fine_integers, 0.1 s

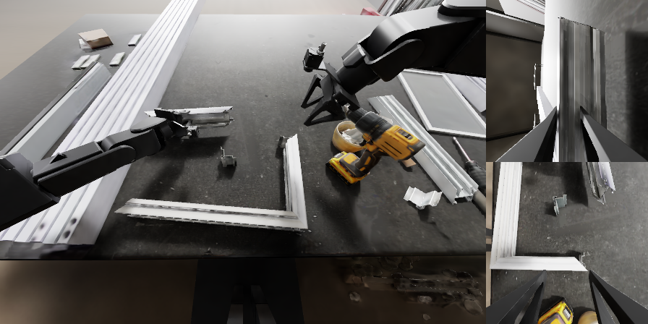R 508 -137 214, 4 49 -87, 100 -8 0, 58. L 610 206 105, 85 -40 -34, -39 -3 -92, 29. Base. Camera 218 23 481, 50 0 -87, -1 -100 0
50776,-13721,21359,-20167,-18645,-5317,5782,60991,20625,10516,-13654,17500,-13800,2871,0,0,0

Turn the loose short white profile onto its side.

50776,-13721,21359,-20175,-18642,-5296,5961,60731,21751,8732,-13386,17214,-13745,0,0,0,6
